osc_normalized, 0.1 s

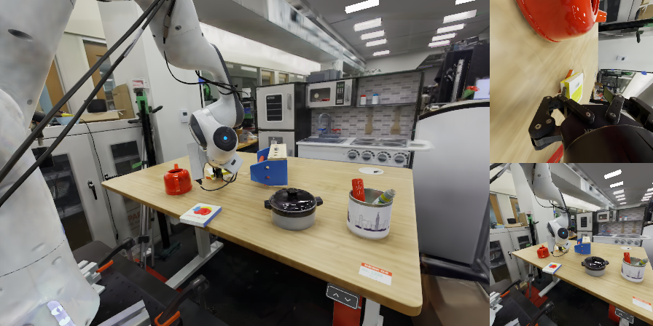R 614 180 71, 54 70 -47, 30 36 88, 89. Camera -24 -431 331, 79 55 -28, 55 -83 -8

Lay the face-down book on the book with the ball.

[-0.021, -0.027, 0.004, 0.000, 0.000, 0.000, -1.00]
